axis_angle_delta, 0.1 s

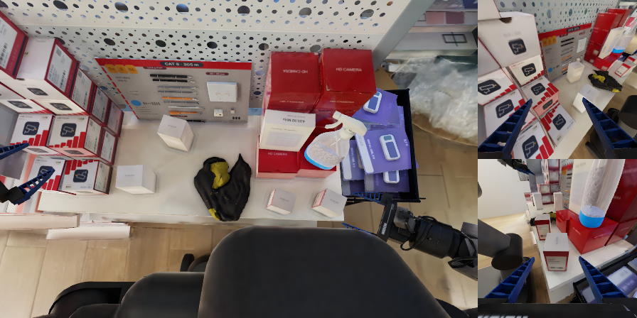R 217 -308 90, 35 86 -37, 93 -38 0, 91. L 292 516 260, 70 -56 -43, -62 -79 2, 98. Camera 145 21 838, 28 1 -96, 4 -100 0

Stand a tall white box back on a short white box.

right position: 0.0 0.0 0.0; rotation: 0.65 -0.44 0.62 0.1; gripper: 9.2
left position: -0.1 1.8 1.1; rotation: 0.03 -0.40 0.92 3.8; gripper: 9.9
